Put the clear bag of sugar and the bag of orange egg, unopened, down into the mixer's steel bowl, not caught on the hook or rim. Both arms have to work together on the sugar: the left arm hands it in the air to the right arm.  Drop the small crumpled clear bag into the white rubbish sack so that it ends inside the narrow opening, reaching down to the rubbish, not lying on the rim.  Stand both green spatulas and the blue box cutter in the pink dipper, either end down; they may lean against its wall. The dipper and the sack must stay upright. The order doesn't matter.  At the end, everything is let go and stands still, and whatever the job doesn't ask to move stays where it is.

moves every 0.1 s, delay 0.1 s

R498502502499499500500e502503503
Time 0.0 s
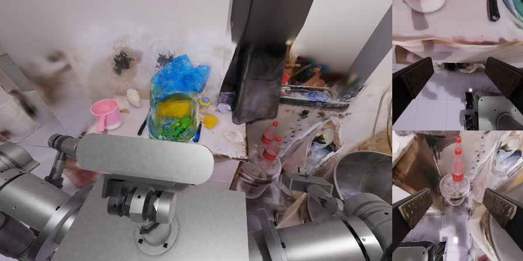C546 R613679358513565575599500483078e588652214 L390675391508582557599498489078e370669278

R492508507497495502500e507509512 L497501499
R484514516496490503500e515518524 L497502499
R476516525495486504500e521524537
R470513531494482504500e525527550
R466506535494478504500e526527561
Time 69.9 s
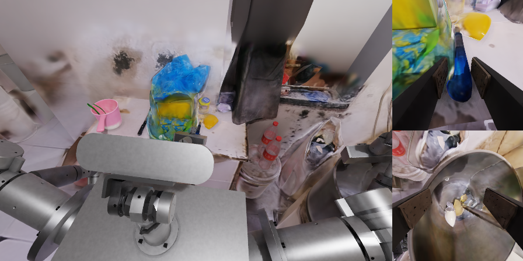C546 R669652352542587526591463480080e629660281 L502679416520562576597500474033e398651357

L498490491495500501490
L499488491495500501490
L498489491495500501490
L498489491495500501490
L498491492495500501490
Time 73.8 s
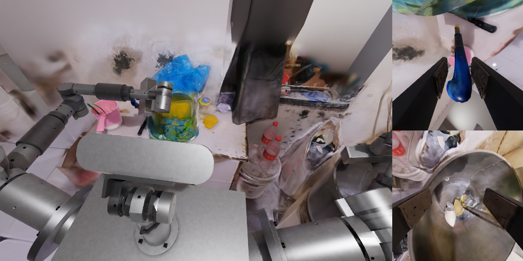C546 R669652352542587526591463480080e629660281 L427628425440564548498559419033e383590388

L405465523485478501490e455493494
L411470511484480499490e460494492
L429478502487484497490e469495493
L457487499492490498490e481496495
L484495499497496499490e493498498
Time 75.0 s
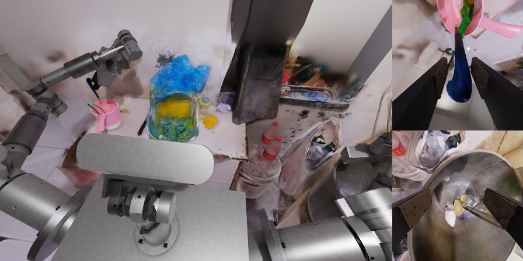C546 R669652352542587526591463480080e629660281 L381612435432573505529534411033e362587385

L489527528491502486490e502513500
L484533530490502484490e501516499
L479540528490502484490e502517499
L477544524490502485490e502518499
L478543517491502487490e502516499
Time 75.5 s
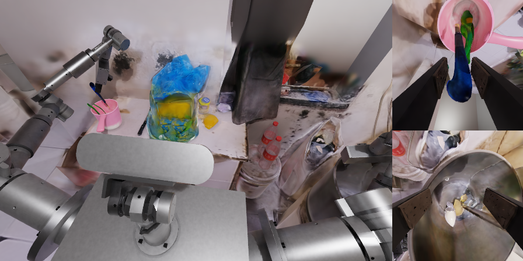C546 R669652352542587526591463480080e629660281 L372629450454588493531509405033e362594385

L482536510494502490490e501512498
L489523505496501494490e500508499
L496508502e501502500
hold
hold
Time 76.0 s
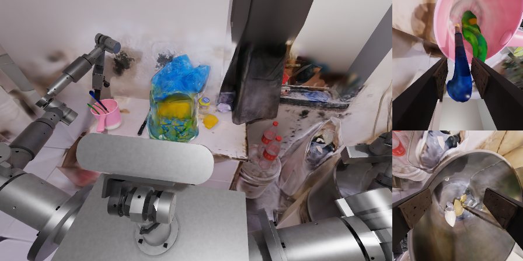C546 R669652352542587526591463480080e629660281 L365642454465592486529496404033e363599385

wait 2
L500506500
L500512500
L501514500
L500510500
L500510500
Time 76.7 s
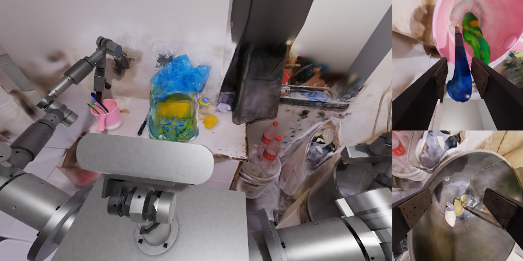C546 R669652352542587526591463480080e629660281 L366646454465593486529496404034e363601384

L500513500
L500512500
L500506500500500500515
L500501500500500500515
L500500500500500500505
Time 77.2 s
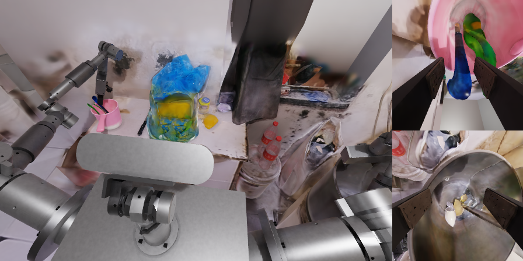C546 R669652352542587526591463480080e629660281 L366651455465593486528496404045e363603384

hold
hold
hold
L499494500
L499488500
L500486500
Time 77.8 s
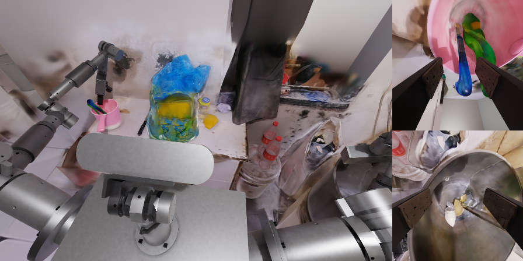C546 R669652352542587526591463480080e629660281 L366650454465593486528496404048e363603384

L500491500
L500492500
L501488500
L500486500
L500487500
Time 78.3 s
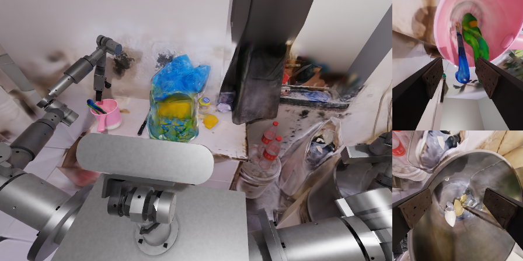C546 R669652352542587526591463480080e629660281 L366643454465593486528497404048e364600385

L500487500
L500486500
L500491501
L500497501
hold
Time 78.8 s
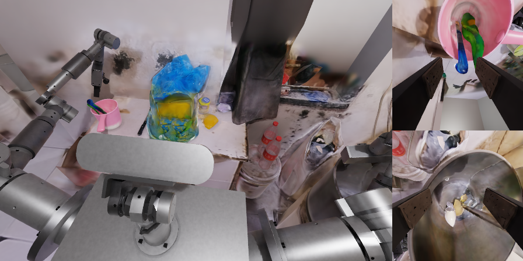C546 R669652352542587526591463480080e629660281 L366638455465593486528497404048e365596386

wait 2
L517485498e509491504
L545456494e525473509
L549449494e527468509
L525473498e514483504
L505494500
